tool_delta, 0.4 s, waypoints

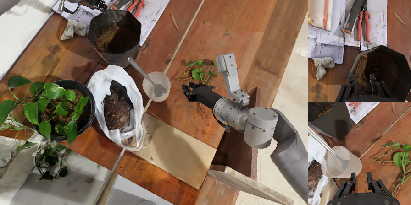R 109 630 251, -50 59 63, 86 31 39, 22. L -170 548 474, 16 90 41, 94 0 -35, 32. Camera 769, 0 95 30, 100 0 0

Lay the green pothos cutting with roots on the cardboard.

R465565473478490551499 L500500500500500500501
